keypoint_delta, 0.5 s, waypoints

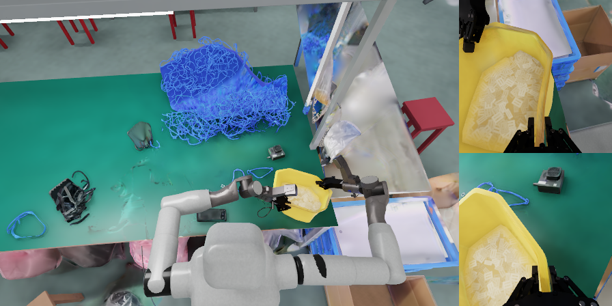R 437 1209 529, -57 71 41, 76 26 60, 15. L 273 1209 409, 73 68 -7, -10 0 -100, 15. Camera 1359, 0 87 50, 100 0 0

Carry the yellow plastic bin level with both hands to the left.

R339479515508503505484496487 L341477505502500520498501491
